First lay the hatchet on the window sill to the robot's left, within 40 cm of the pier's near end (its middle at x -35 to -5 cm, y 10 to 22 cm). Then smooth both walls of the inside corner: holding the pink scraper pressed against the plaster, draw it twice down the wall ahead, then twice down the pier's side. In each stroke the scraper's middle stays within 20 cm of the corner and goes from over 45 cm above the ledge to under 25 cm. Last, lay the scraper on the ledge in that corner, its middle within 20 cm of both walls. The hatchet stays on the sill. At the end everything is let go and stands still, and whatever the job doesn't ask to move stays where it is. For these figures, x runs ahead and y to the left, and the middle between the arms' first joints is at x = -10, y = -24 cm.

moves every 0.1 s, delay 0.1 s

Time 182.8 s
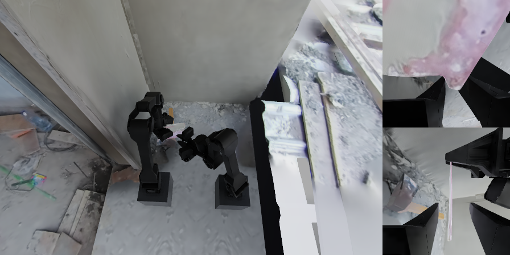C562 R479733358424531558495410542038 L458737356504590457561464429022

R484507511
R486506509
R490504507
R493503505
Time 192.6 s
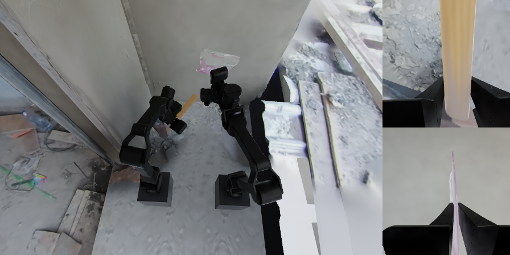C562 R522650395474498596489401495003 L475715367511597521571507429024

L498462464513530507490
L496465463513529507490
L493469462514528508490
L492472461515528509490
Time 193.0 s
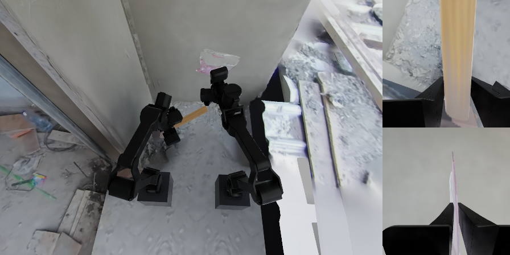C562 R522650395474498596489401495003 L473702354514594531541524412024

L489475461517527510490
L487477460518525510490
L483477460521522512490
L481476459523519513490
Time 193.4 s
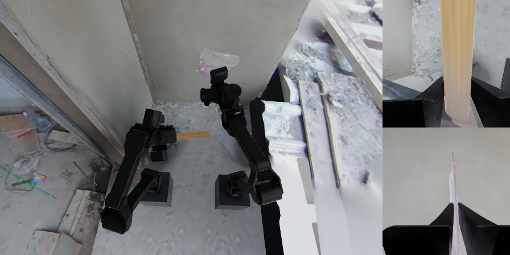C562 R522650395474498596489401495003 L468692338517586548503548412024

L476473459526509513490
L473470459528501513490
L473468464527488511490
L477468468524480509490
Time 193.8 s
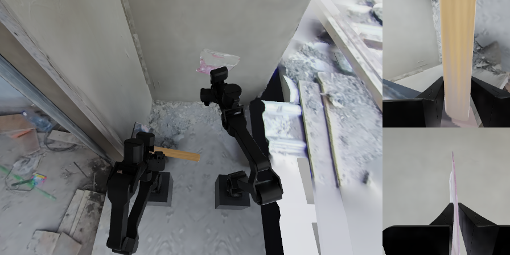C562 R522650395474498596489401495003 L457679319506562578484578439024

L482471474518474506490
L483473477514471505490
L484479483509470506490
L485483487505470506490
